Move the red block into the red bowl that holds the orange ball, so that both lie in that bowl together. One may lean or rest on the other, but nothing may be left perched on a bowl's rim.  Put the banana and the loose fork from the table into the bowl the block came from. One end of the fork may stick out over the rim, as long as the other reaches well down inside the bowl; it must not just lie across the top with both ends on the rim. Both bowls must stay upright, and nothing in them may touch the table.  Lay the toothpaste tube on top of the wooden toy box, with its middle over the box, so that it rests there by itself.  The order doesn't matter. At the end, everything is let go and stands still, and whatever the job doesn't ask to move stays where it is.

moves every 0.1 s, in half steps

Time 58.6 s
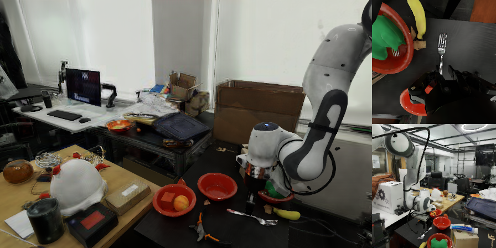C522 R560644387499600500457500409035e615484364

R503532503
R500526503
R499516504
R497514503
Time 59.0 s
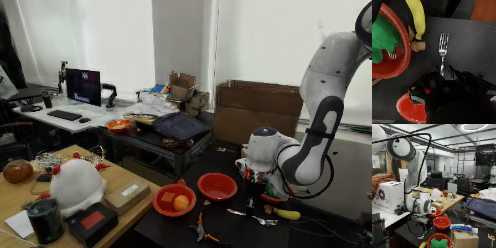C522 R560648387500600500457500410035e614487365

R499512504
R499512504
R499512501
R499512501
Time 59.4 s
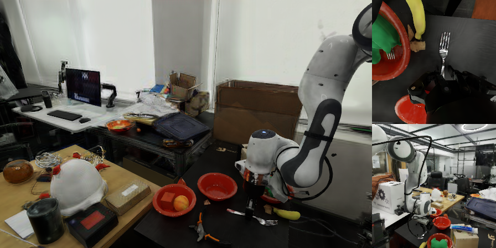C522 R560650387500600500458500409035e613489365

R499508501
R497504503
R497500503
R497496503
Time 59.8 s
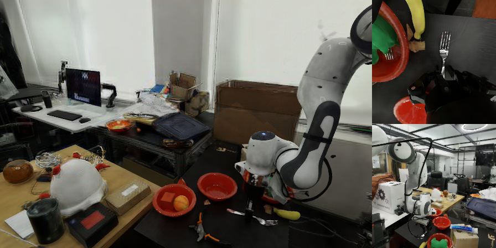C522 R560651387500600500458500409035e613490366

R499496501
R499496501
R499496501
R500496500
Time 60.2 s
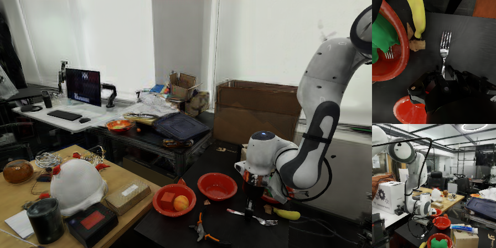C522 R560651387500600500458500409035e612490366

R500496500
R501496499
R501496499
R501496499
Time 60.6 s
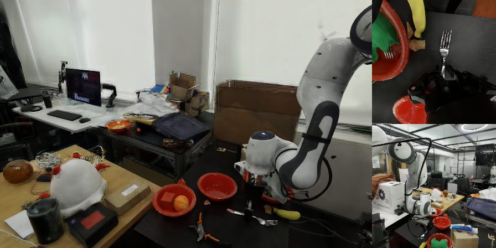C522 R559651387500600500459499409035e612490365

R503496500
R503496500
R503496500
R501496499
R501496499
R501496499
R501496499
R501496499
R503498497
R503498497
R503500497
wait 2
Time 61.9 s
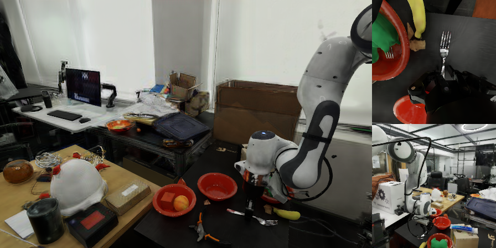C522 R560651387500600499459499409035e612490365

hold
hold
R500500500501500499464
R500500500501500499464
R500500500500500500467
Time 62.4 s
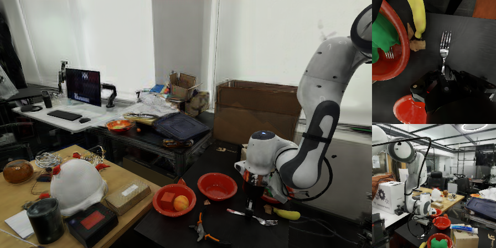C522 R560651387500600500459500409017e612490365

R500500500500502500477
R500500500500502500487
R500500500500502500491
R500500500500502500491
R500500500500502500491
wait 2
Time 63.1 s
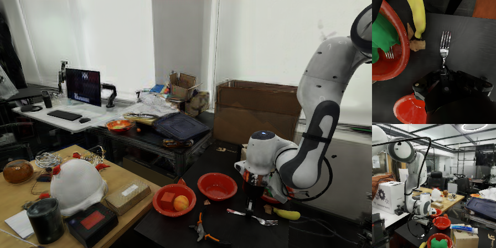C522 R560651387500600500458500409009e612490365

hold
hold
R500470500
R500440500
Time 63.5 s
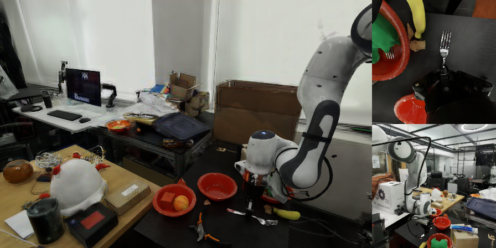C522 R560650387500600500458500409009e612488365

R500412500
R501394496
R507416493
R513446493497496497491
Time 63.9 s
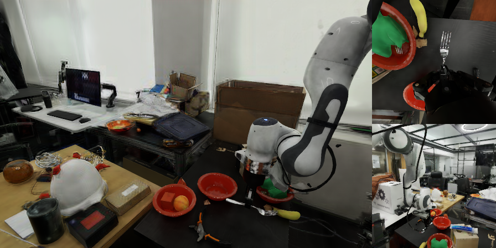C522 R558638388499600501456501410008e615479362

R514474491496494496491
R511494491496494496491
R507500493494496497491
R504500496496496499491
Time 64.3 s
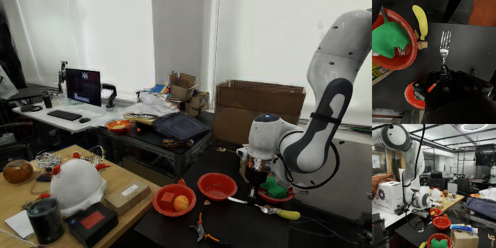C522 R560636387500600501457500410008e616477362

hold
hold
hold
hold
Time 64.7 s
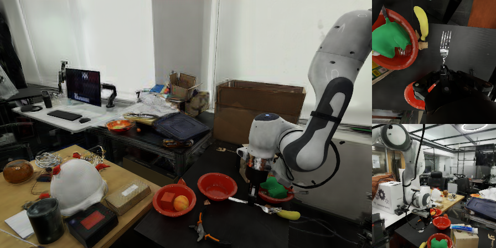C522 R560635387500600499458500409008e618477362

R497502500
R497504500
R497504500
R499504501
R499504501
R499504501
R499504501
R499504501
R499504501
R497502503
R497502503
R497502503
R497502503
R497502503
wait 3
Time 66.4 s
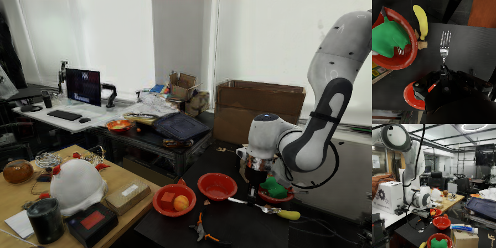C522 R560636387500600499458499409008e617477363

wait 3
R485482519504500507491
R467466535509500514491
R449456553510500521491
R439450563512500525491
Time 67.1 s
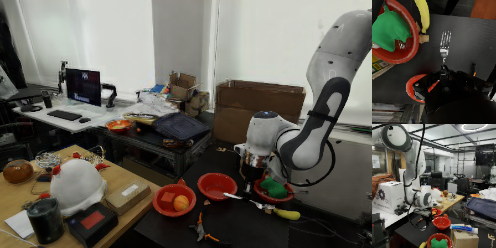C522 R555633392494600503458500409008e617477363

R439450566512500525491
R439458569513498527491
R438466570512498528491
R438476570512498528491
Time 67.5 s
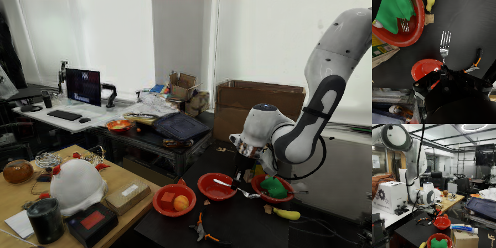C522 R545627402483598509457501410008e618478363

R435490571512498528491
R432502573510496530491
R429508573510496530491
R428518575510496530491
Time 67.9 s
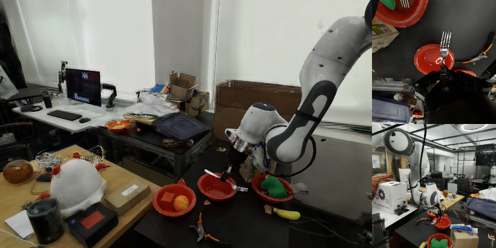C522 R536626412471595515458501409008e617483365

R426524576512498531491
R429528573510498530491
R447524555509498522491
R457530545506498517491
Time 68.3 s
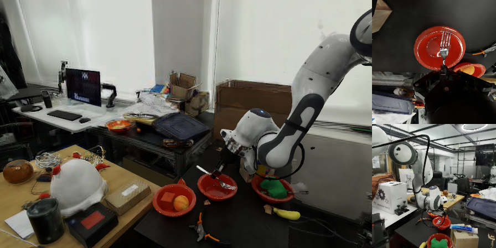C522 R528629420461590519458501409008e616493368

R464532537504498513491
R465530533503500511491
R468524527503500511491
R475524520502500510491
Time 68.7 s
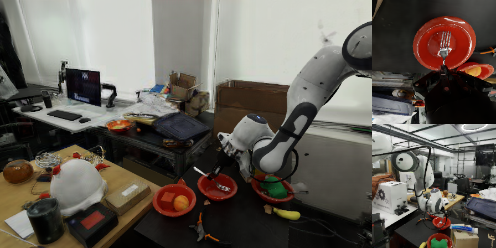C522 R525634424459589520458501409008e615501369

R482522516502500510491
R483520512500498508491
R485516510502498507491
R486510509502500507491
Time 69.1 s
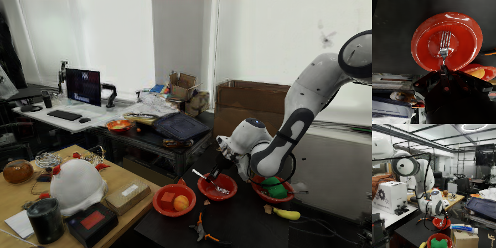C522 R524638425459589520458501409008e614505370

R490508510502500507491
R492510509502500507491
R492510509502500507491
R492506506502500507491
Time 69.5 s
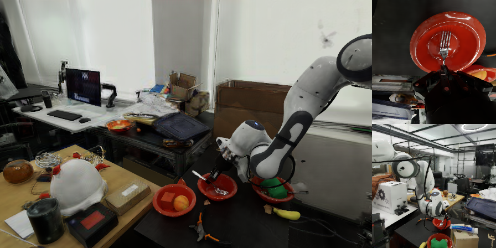C522 R524640425458589520458501409008e614507370

R492502506502498507491
R492496506500498506491
R492494509
R493494507
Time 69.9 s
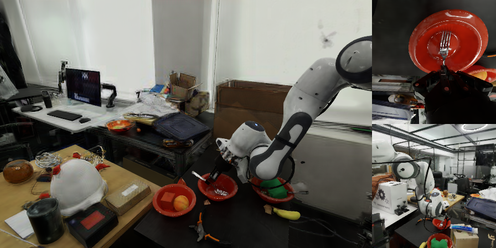C522 R523640425458588520458501409008e614508370

R496494507
R497496506
R499498504
hold
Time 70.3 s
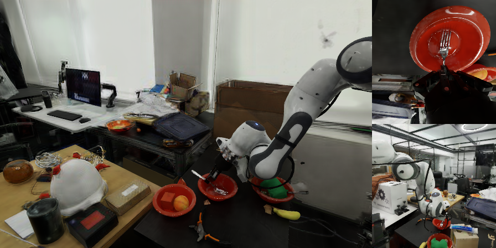C522 R523640426456588520458500409008e616509371

hold
hold
hold
hold
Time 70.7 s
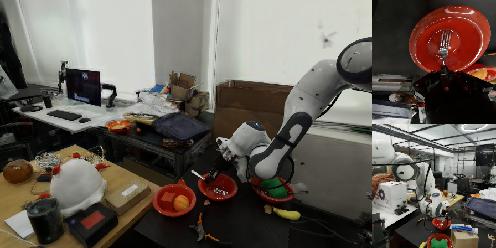C522 R523640426456588519459499409008e616509371

hold
hold
hold
R500500500503500500514
R500500500503500500514
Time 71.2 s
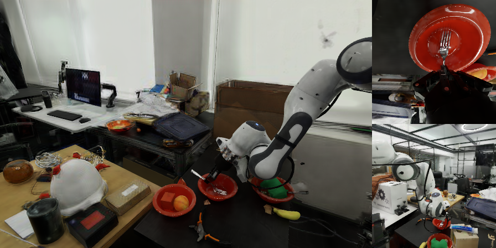C522 R522640426455587520459499409012e616509371

R503500500501500499514
R503502500501502499506
R504500501
R504500501
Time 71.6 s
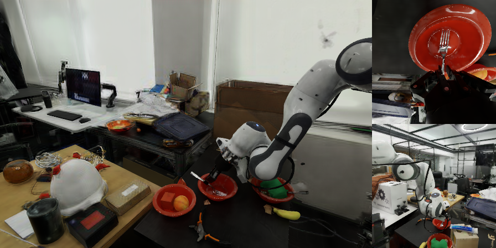C522 R522640426455587520459500409022e615509371

hold
R501496501
R501496501
R501496501
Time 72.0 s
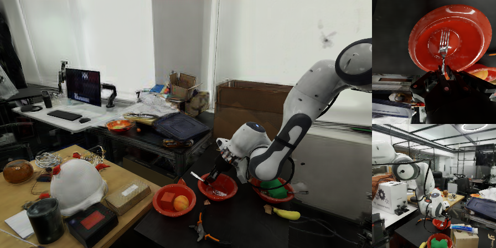C522 R522640426456587520458500409022e615509370

R503496500
R513468493
R524440487
R549430472497498494500
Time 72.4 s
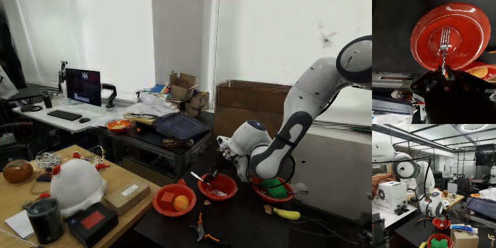C522 R523637426455587522458500409022e615506370

R573432459496496487500
R591436446494494483500
R577456449494494486500
R585470443494494486531
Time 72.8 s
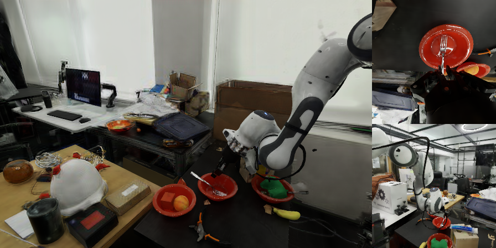C522 R531629423459589521458502409023e616494369

R591482438495494485531
R599488432494494483528
R577490441496494487518
R575488439496492487509
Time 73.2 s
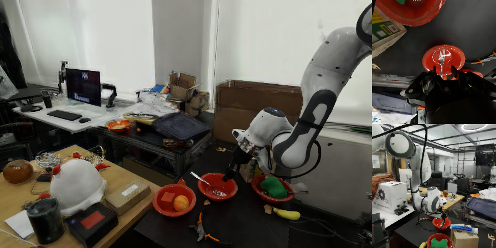C522 R542628419464591519459503409052e618486367

R578488436496492487500
R588492432495492485500
R571492441496492487500
R572490439496492487500
